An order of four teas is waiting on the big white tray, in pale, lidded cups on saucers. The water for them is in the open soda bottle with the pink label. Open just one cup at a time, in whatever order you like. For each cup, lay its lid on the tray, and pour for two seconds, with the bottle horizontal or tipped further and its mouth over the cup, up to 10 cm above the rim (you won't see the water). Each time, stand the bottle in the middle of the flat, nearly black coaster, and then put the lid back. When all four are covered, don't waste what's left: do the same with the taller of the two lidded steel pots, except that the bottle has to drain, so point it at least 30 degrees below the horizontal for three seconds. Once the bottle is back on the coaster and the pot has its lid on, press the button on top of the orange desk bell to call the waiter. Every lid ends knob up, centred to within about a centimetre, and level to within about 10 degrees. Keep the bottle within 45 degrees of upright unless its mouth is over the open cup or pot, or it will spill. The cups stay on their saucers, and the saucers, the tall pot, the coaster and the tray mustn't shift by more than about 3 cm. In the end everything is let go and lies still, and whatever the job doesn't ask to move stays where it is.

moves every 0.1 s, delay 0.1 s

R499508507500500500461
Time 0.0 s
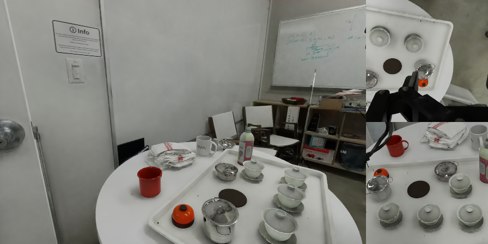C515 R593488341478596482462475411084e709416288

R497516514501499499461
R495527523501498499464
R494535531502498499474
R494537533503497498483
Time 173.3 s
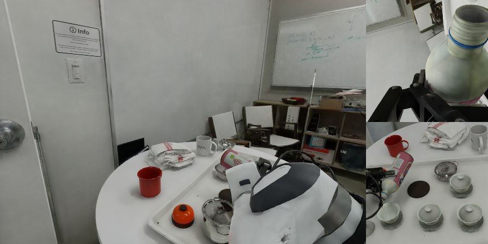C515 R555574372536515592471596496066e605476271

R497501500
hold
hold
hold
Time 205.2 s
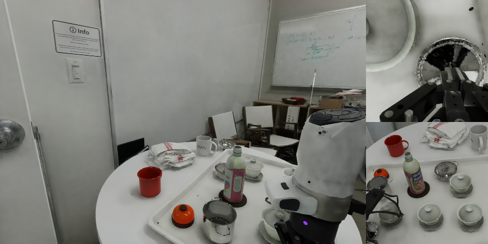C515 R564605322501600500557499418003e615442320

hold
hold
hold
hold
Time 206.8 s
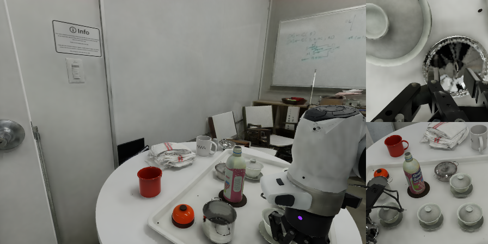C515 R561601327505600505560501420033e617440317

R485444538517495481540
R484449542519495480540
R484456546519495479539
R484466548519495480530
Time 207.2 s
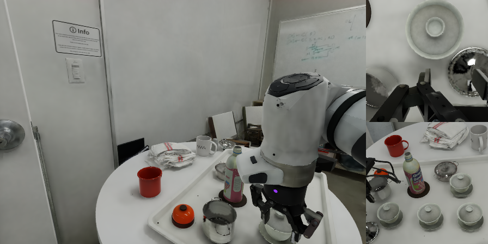C515 R556588337519596520565503424059e619436312

R484475548518495480521
R486486540515496484512
R485493540514496484500
R484494542514496483500
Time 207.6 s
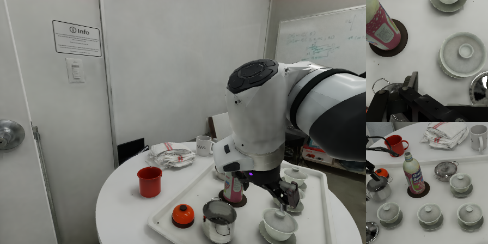C515 R552578349533587537569505428085e615439309

R485494540512496484500
R482493542513496484500
R481493543513496483500
R482493541512496484500
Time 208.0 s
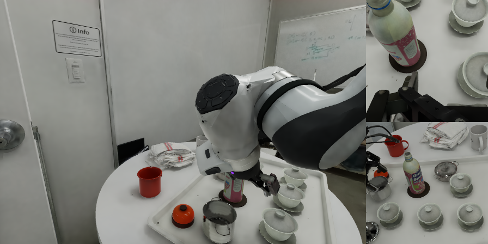C515 R547576361542576549572504431085e609448308

R483495537511496485500
R485497533510497487500
R488497528509498488500
R490497524507498490500
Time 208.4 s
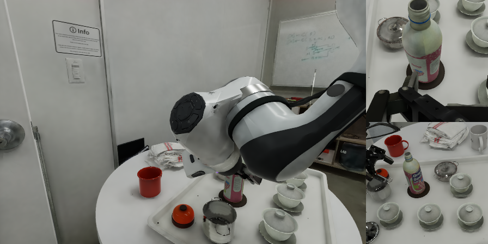C515 R543575371548565559576503435085e604459307

R492496520506499491500
R495496517504499492500
R497496514503500493500
R498496513503500494500
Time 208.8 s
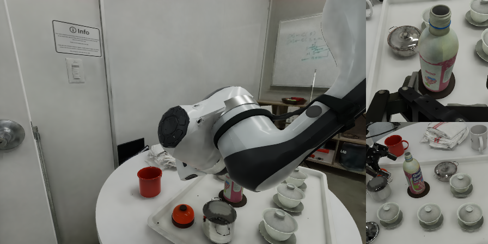C515 R539575376551558564577502437085e601467308

R499496513503500494500
R499497513503500494500
R501497510502501495500
R502498507501501496500
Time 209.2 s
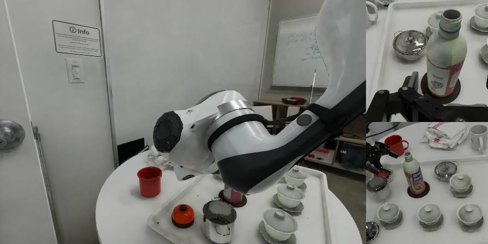C515 R538574379551555566578502438085e600471308

R503498505500501496500
R504497504500501496500
R505497504500501497500
R505497504500502497500
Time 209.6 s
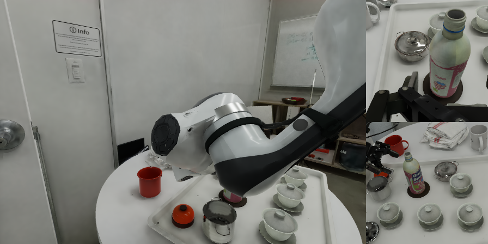C515 R538574380552554566578502438085e599472308

R504498503
R503499502
R501501502
hold
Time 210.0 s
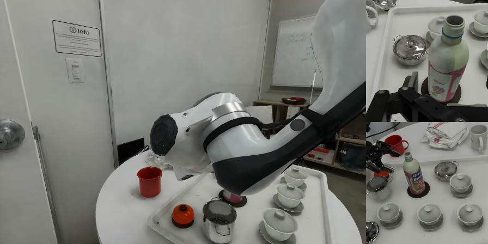C515 R539573381554552566578500437085e599473308

hold
R500501498
R500501497
R500500497
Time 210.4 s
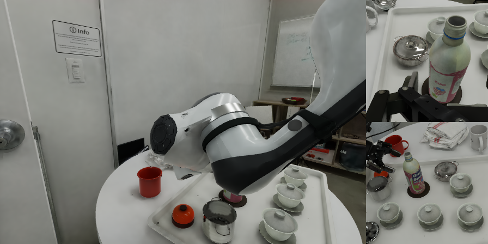C515 R539574381554553566577500437085e599474309

R501500498
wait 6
R506506505
R512512511
R520520520
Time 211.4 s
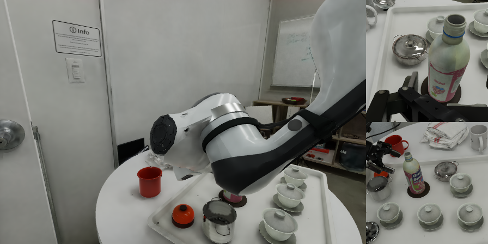C515 R539574381554553565577500436085e599474309

R525527528
R519523524
R516519521
R512515517501498501500
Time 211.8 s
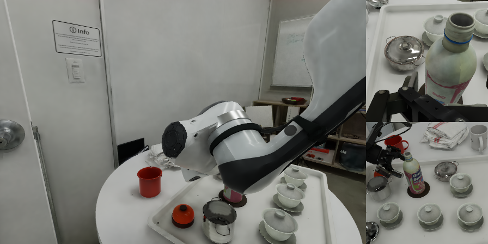C515 R545580387556553564576498435085e599474312

R509513515502497501500
R509512514502497502500
R506509512502497502500
R504507510502498502500
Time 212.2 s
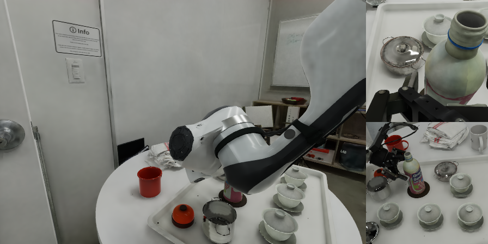C515 R548583391555554564576498435085e600474314

R502504507502498501500
R500502506502498501500
R500502505502498501460
R500502505502498501460
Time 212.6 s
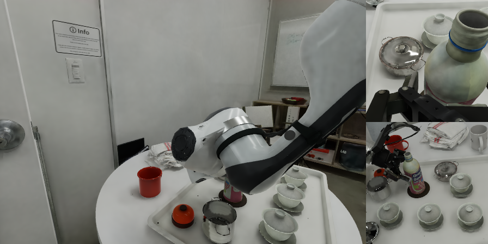C515 R549584391555554564576498435083e600474314

R500501504502498501460
R500500502502499501460
R499499500501499501460
R499499500501499501460
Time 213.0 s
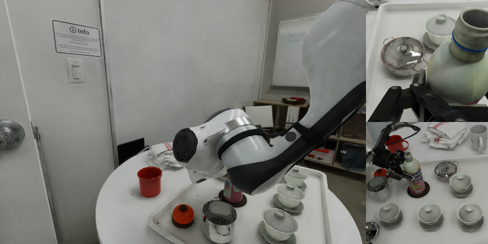C515 R549584392554553565577499436066e600474314

R499495500501499501460
R499492500
R499485501
R499478501
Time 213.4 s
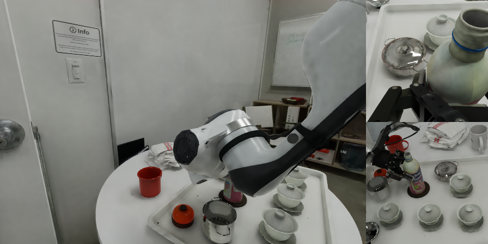C515 R549584392554553566578500437066e600473313

R501472499
R501468497
R502473496
R503479495
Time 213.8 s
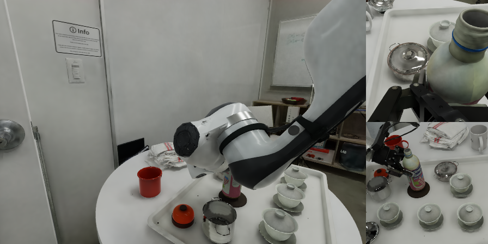C515 R548579393553553566578502437066e600471313

R504486495
R504489496
R503491496
R502491497
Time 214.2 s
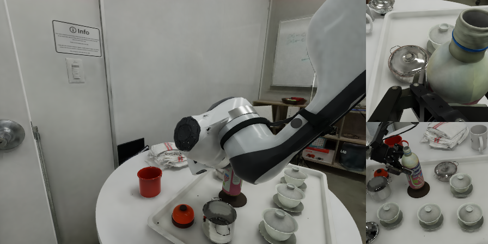C515 R548578393553553566578502437066e601468313

R502491497
R502492497
R502494498
R502496499
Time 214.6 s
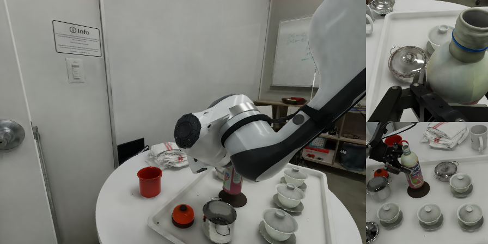C515 R548575392553553566578501437066e601467313

hold
hold
R500502500
R500502500
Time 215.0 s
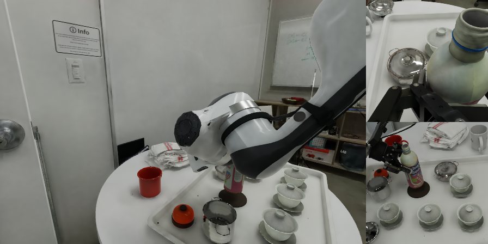C515 R549575392553553566578500437066e602466312

R499502500
R499502500
R499502500
R499502500
R499502500
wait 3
R496493493497501501490
R492485486494500502490
R486469472488500505490
R482456461483501507490
R479448448479502509490
R479446440476502510490
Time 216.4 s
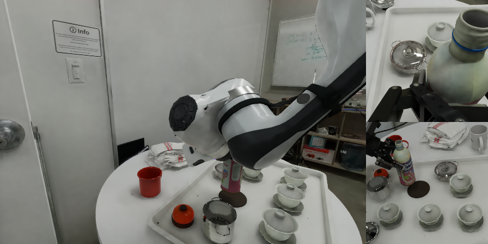C515 R542567384550562560578497438066e604459312

R481459441477501509490
R483473445479501508490
R486486453482501507490
R486502458483501506490
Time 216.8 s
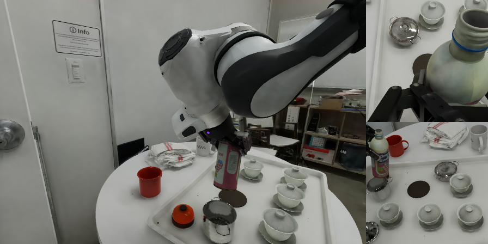C515 R535555367544576547579491439066e608450311

R484513460483501506490
R483517464484501506490
R479524467484500507490
R475529469485500508490
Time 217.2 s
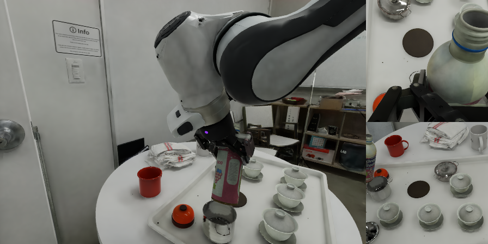C515 R533558357543583537579486440066e609449312

R473536470485500509490
R477531479488501507490
R477534480485501508490
R476536478482501510490
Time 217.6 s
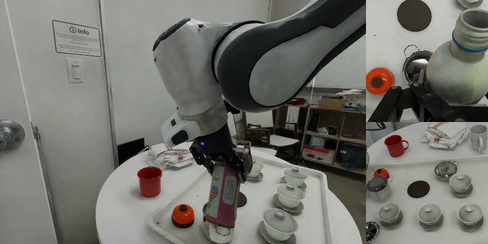C515 R529565348538588527580483442066e608451313

R478528484485501509490
R480528485482501510490
R480529483479501511490
R480531481475501514490
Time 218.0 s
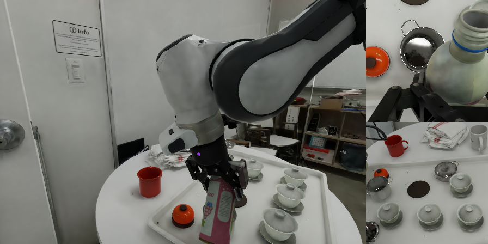C515 R525574341532594510581479446066e607454318

R482532482473501514490
R485529484473502515490
R487525485473502515490
R488518486473502515490
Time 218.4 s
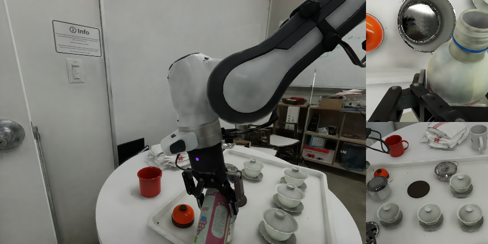C515 R521581337523597488583475451066e608457325

R488512487473502515490
R489505489473502515490
R489501491473502515490
R490497493473502516490
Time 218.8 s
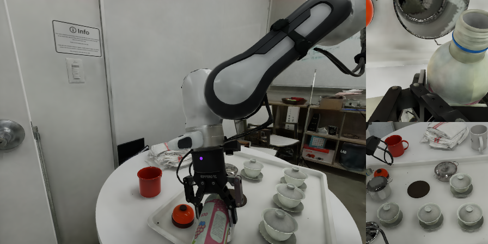C515 R520584332511591460587472459066e611460337

R491494494473503515490
R493490496473503515490
R494486497472502514490
R495482499472502514490
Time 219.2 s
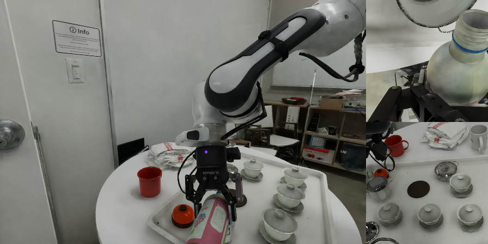C515 R519582331500578438590473465066e616464347

R494479501472502514490
R492478504472503514490
R491478505471503514490
R491480507473503514490
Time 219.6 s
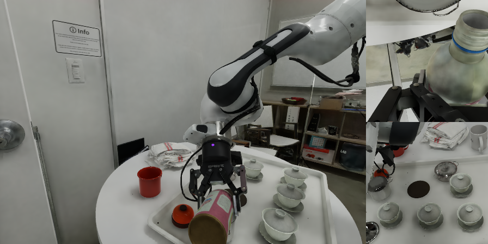C515 R520575331492559420593475473066e621469356

R491482508474503513490
R491487508479503511490
R490490507483504509490
R490494505488503507490
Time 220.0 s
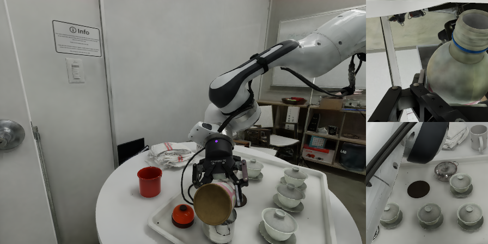C515 R521570332487540409595478477066e624476361

R490496503492503505490
R490498502495503503490
R491498502496503502490
R492499502497503502490
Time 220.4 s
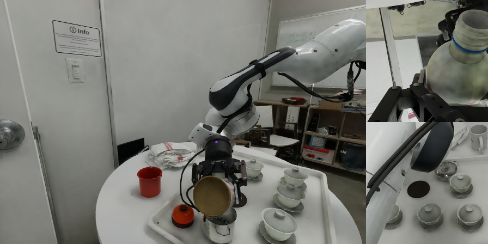C515 R520569332486536408595479478066e624480362

R493499503497503502490
R494501503498502501490
R497502502
R499502501
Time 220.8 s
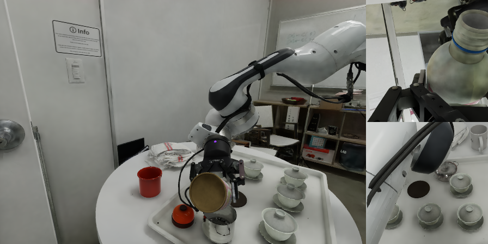C515 R519569333484534407595480476066e624481363

hold
hold
hold
hold
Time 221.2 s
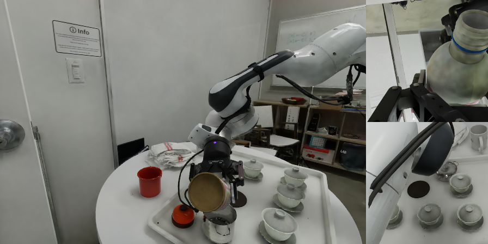C515 R518569333483533407595480476066e624482363

hold
hold
hold
hold
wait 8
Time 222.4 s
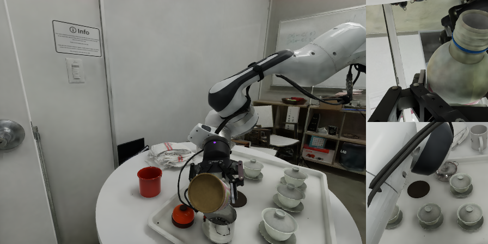C515 R518569333484534407595480476066e624481362

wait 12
R499503499503500499490
R498506498507500497490
R497513497514501494490
R496519495521501491490
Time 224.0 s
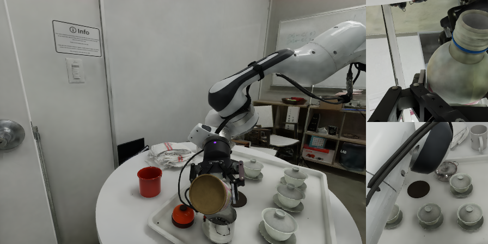C515 R518570333484536408595479475066e623479361

R497523494526500488490
R498525494529499487490
R500525496530499486490
R501525498530499487490
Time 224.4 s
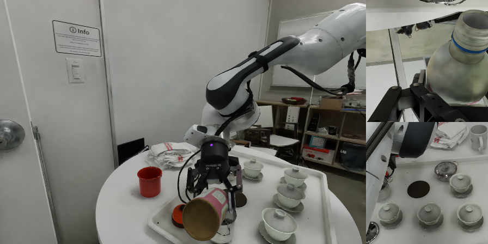C515 R517576331489558419592475470066e619472355

R502523501530499487490
R502522503530500487490
R503518505530500487490
R502516506530500488490
